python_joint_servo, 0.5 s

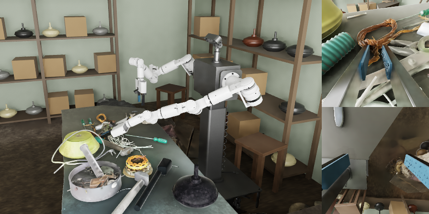R joints -37 53 70 -99 59 132 29, 412 -414 48, 1 3 -100, 3 -100 -3, 94. L joints -148 -115 138 -10 7 10 -42, 792 34 17, 78 -41 -48, -46 -89 1, 20. Camera 1035 1737 821, -32 -88 -34, -94 34 0
right.servo_j([-0.648, 0.929, 1.219, -1.722, 1.031, 2.306, 0.509])
right.gripper.move(0.094)
left.servo_j([-2.575, -2.009, 2.408, -0.166, 0.128, 0.175, -0.733])
left.gripper.move(0.020)

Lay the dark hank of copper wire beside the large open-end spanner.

left.servo_j([-2.577, -2.015, 2.487, -0.106, 0.292, 0.125, -0.962])
left.gripper.move(0.019)
